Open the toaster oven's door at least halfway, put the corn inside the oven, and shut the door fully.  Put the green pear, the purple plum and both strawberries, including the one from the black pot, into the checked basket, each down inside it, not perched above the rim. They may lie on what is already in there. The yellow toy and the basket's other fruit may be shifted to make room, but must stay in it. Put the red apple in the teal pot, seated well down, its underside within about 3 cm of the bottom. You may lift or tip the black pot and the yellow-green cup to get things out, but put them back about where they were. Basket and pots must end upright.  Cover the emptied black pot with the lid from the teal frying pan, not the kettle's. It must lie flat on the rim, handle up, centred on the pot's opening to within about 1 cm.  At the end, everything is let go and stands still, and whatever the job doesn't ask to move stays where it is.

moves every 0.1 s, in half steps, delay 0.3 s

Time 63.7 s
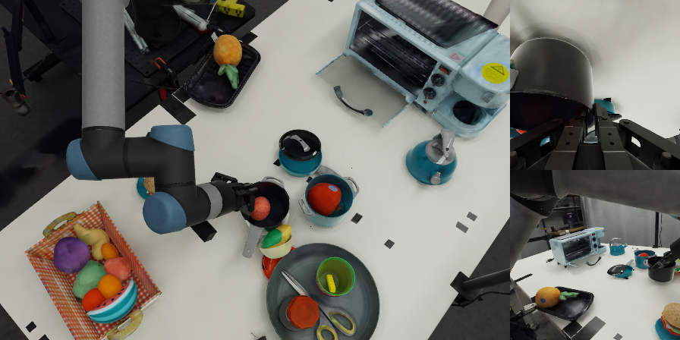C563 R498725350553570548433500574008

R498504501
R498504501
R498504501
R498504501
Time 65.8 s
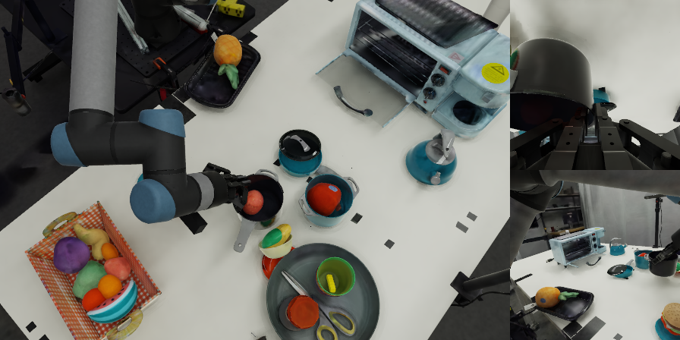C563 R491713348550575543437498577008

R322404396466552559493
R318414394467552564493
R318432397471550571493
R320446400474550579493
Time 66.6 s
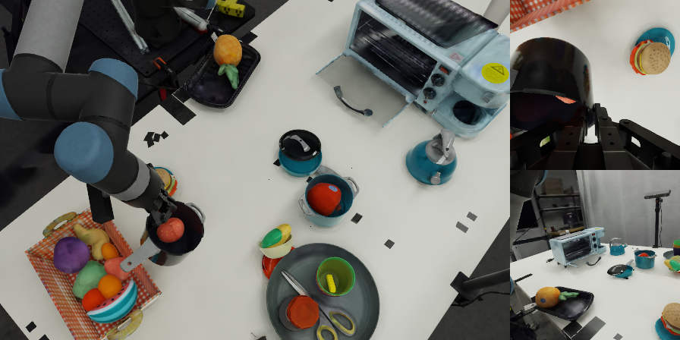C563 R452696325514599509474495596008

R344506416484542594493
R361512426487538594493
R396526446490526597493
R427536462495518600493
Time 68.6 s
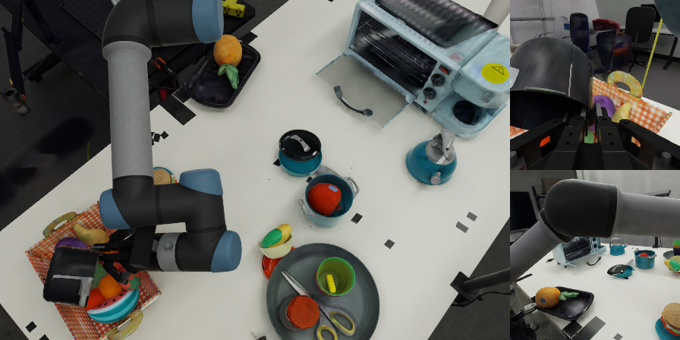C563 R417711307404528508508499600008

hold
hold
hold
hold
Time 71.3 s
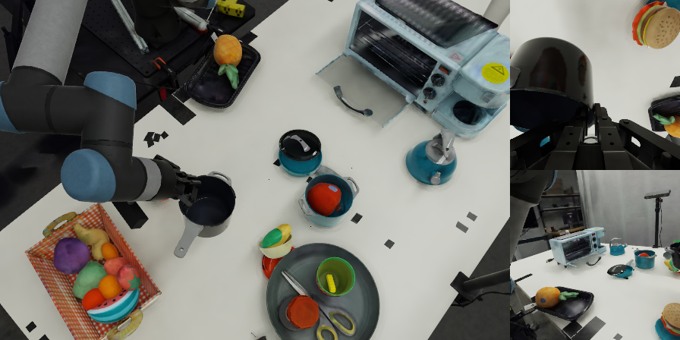C563 R471699343543581540434498575008

R534620522514500486493
R521600516509500490493
R513584510505500493493
R508558506
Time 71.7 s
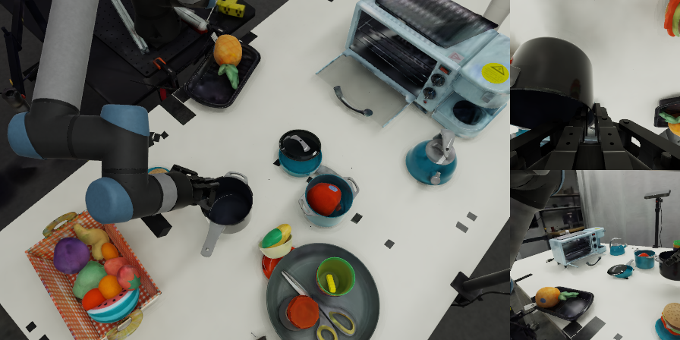C563 R478714347550573546432500573008

R504538505
R503522503
R501512504
R501506504
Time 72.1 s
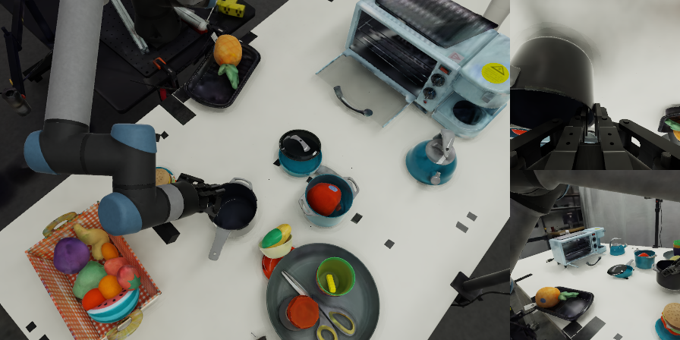C563 R480723347552571548432500573008

hold
hold
hold
hold
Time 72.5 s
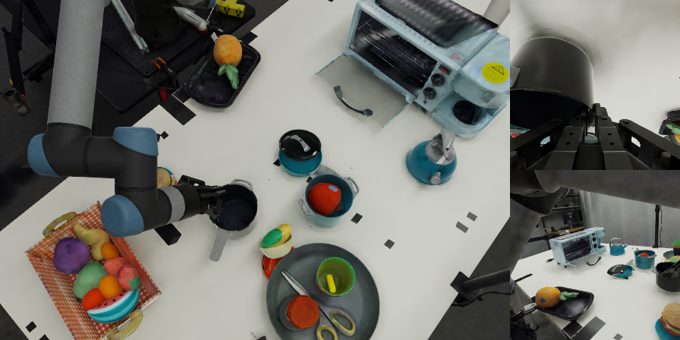C563 R480725348552571548432500573008

hold
R500498500501500502526
R500498500501500502526
R500498500501500502526
R500498500501500502526
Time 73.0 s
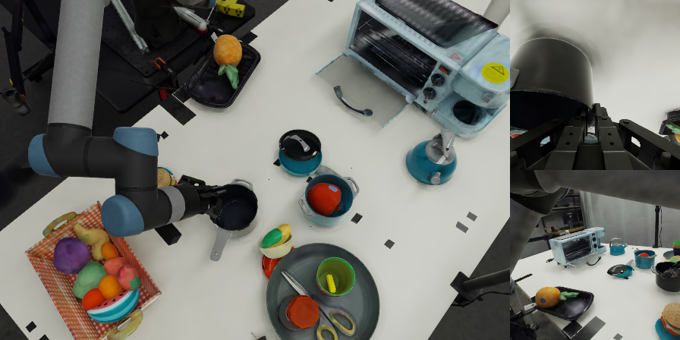C563 R480725348552571548432500573008

R500496500500500500517
R499494498
R499494498
R499496498
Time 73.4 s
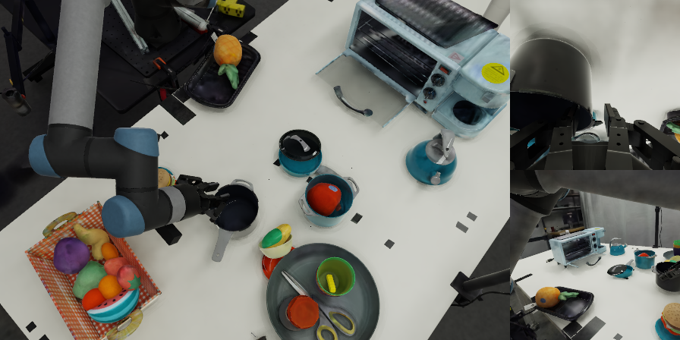C563 R480725348552571548432500573033

R499496498
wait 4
R491466492
R484436484
R495416475489508506500
R508406470479518512500
R537420466460534523508
R560436466442550533508
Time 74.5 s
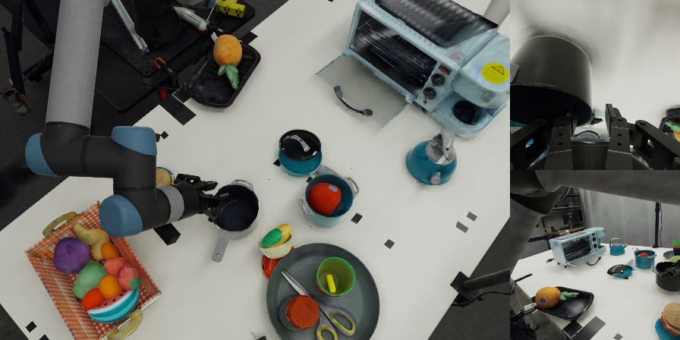C563 R479721347552571548432500574033

R581452466427560540514
R594460469418568542514
R598470471414572543513
R599476472411574543512
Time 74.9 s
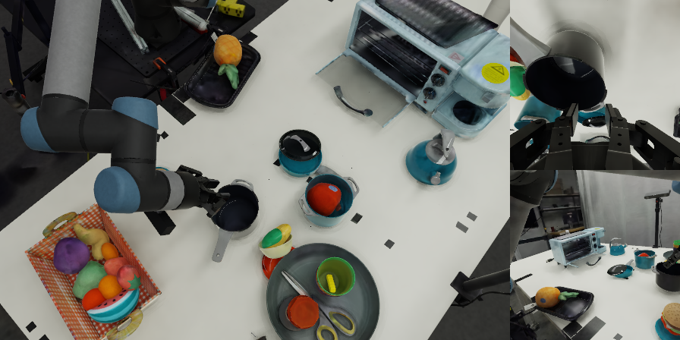C563 R482713343550581531441506580037

R605494473408576545509
R611510470408576545508
R612538472406576544500
R613562473408574543500
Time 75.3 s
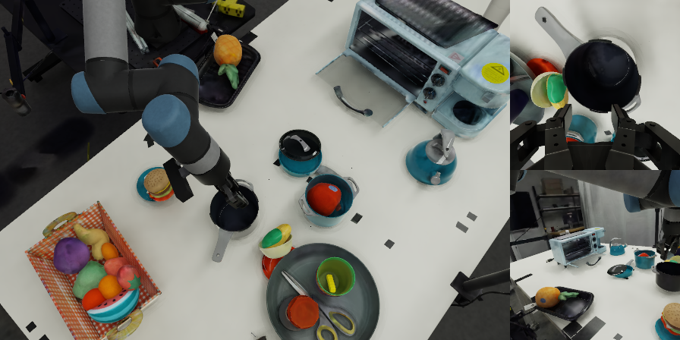C563 R495710338532593482464529589052

R598576481420566538500
R585580487430556532500
R559562495451540522500
R540544501470524514500
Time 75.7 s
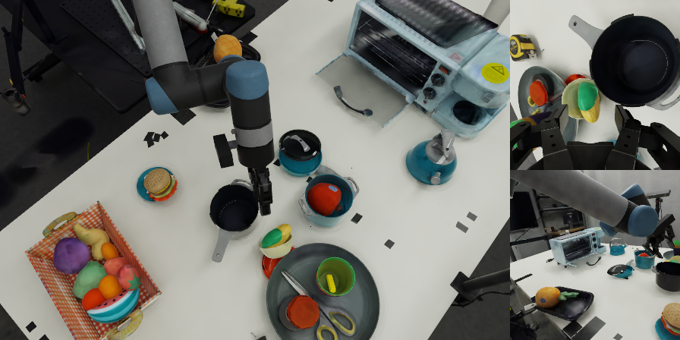C563 R508714333502582442482557580055

R523528502484514508500
R513518503493506504500
R507514502
R504512502
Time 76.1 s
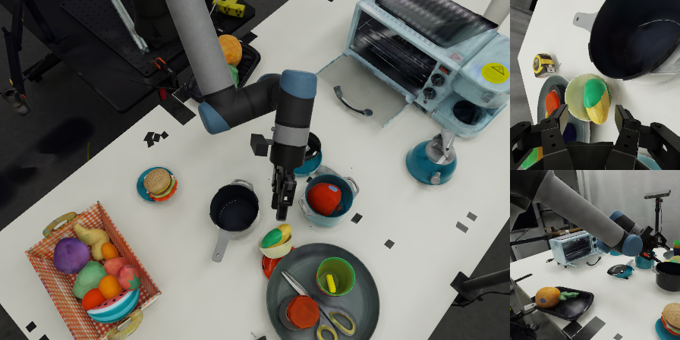C563 R514720332486569429488570570055

R503510503
R501506502
hold
hold
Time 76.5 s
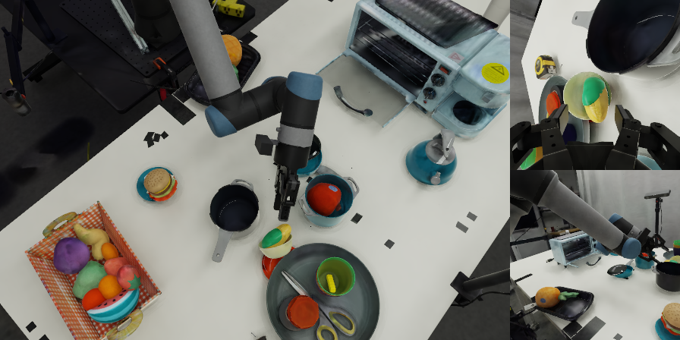C563 R515721332484567428488572569055

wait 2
R493514488500488500500
R486530477500478500500
R483538467500476500500
R482542463500478500500
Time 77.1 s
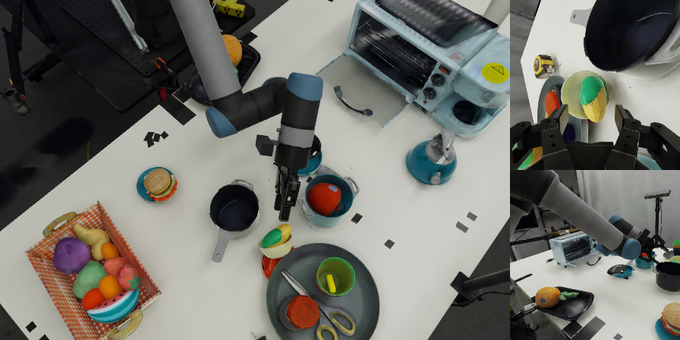C563 R515722332484567428488572569055

R486542462500486500500
R488540461500492500500
R491538461
R492536460
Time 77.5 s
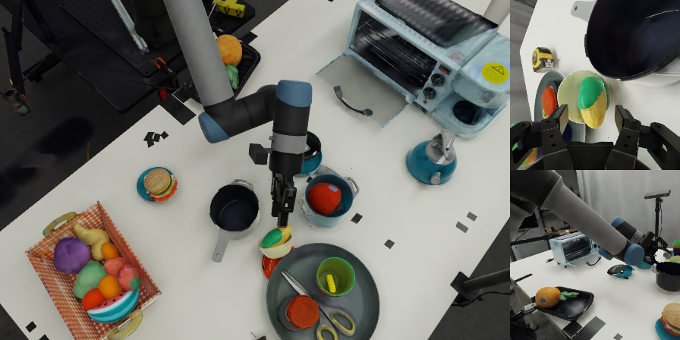C563 R514727329491567426482572568055

R494526468
R495516478
R497508487500500500460
R498504491500500500460
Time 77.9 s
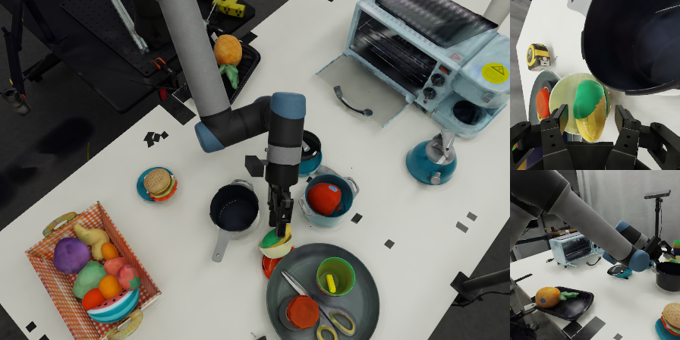C563 R513731324492567427481571567055

R499502496500500500460
R499500496
R497500497500500500460
R499500498500500500467
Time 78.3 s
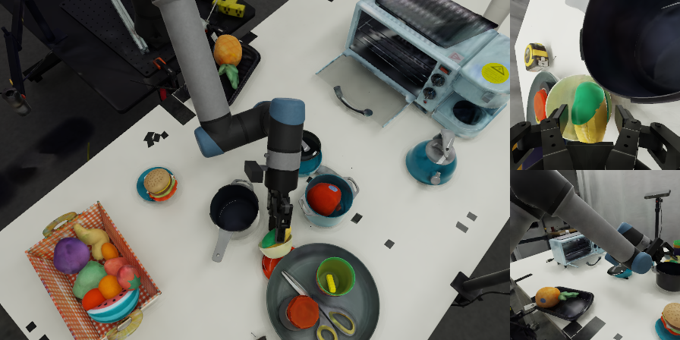C563 R513732323493567427481571567043

R499500498500500500469
R500500500500500500469
R500500500500500500469
hold
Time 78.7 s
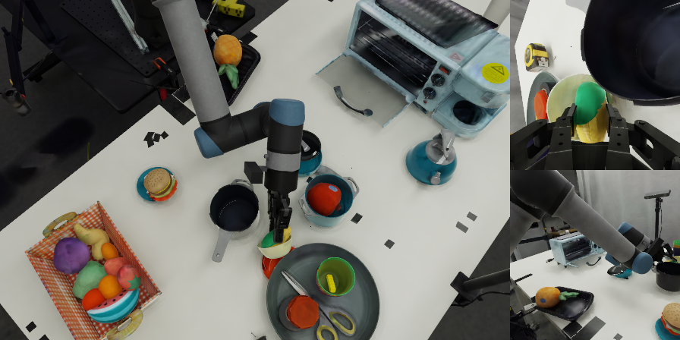C563 R512732323493567426481571567031

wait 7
R501480517
R503460534
R509438552
R514420564
R522416570513512484490
R528414571527526470490
R540412579544542450490
